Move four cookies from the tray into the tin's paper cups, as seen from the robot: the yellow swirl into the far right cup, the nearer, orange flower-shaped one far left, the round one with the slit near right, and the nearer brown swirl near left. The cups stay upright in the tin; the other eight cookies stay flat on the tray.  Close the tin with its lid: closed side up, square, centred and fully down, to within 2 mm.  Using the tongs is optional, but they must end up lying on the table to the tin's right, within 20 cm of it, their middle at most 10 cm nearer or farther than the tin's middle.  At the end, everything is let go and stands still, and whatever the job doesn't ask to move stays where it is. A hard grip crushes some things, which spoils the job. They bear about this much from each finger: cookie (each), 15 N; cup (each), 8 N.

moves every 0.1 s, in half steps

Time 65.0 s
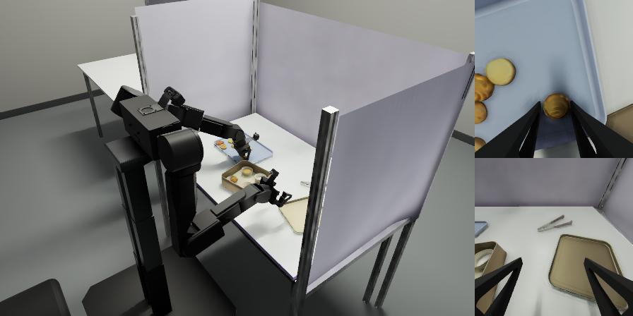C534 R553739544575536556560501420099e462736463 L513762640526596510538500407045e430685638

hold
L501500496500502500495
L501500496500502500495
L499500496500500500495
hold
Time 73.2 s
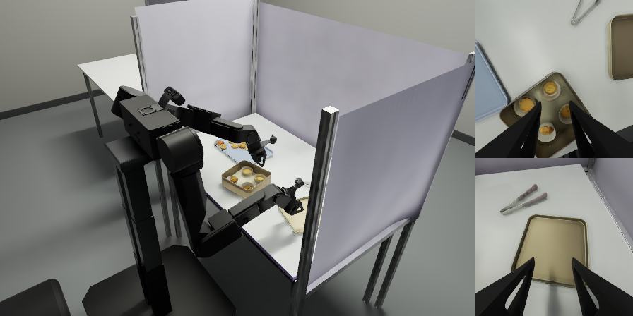C534 R568745524561570536547504412055e478733461 L531735590533595500523492403044e451684626

R552510448489512518493 L495446507495518485500
R550510447489512518479 L495446509495518485500
R547518443486512525479 L498438500493524483500
R548514449489512518489 L499442506495518485500
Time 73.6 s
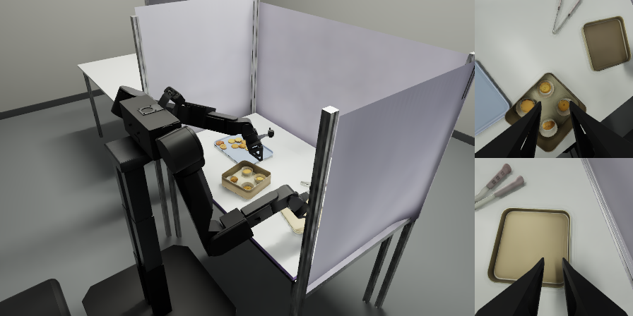C534 R576748515552581525541502409028e487730461 L530727589540591489507485401044e444682632

R547516453490512514500 L500436510495520483500
R535534457491510518500 L496430503491530481500
R527538469494506513500 L493422509490530477506
R519530479497504507500 L496420513492526477506
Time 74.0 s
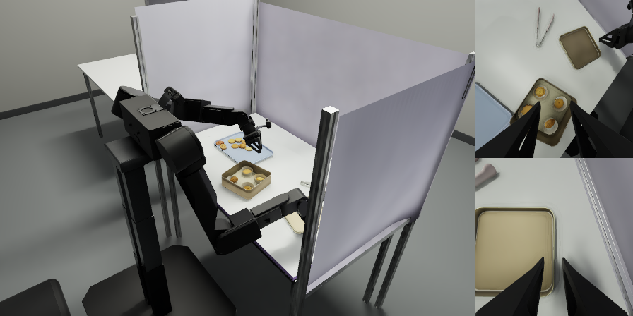C534 R582753509546587519536501407028e493728460 L529715587547583472483477404047e438679637

R506518489 L495422507492528479500
R503508493 L496422503490530479500
R503502495 L498424511492526479500e476490514
R503500495 L499436516493520481500e480494512
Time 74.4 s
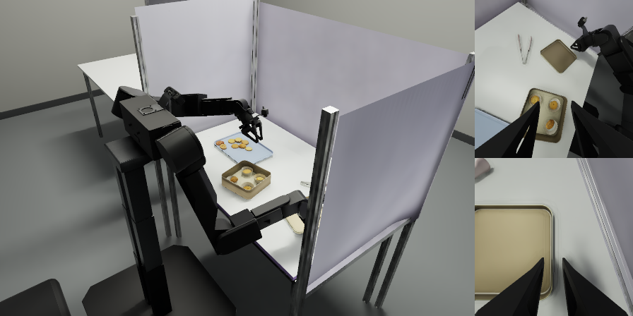C534 R582755508545587518536501407028e493728460 L527700584550573453457474414049e434676640

R503500495e508494488 L501458518494512487500
R503500495e508492488 L499472518497510492500
R503500493 L499472516497510492500
R498504502 L503470518499506492500
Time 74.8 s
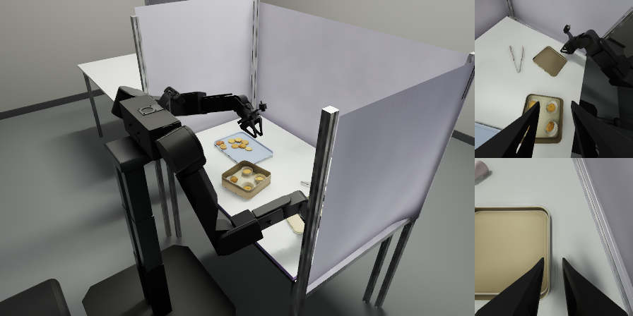C534 R583754507546587518535501406028e494727459 L526694583548567444447472420049e433676641

R497504505 L503472520499504494500
R497504505 L503476518499504494500
L503482518
L503484518501502496500
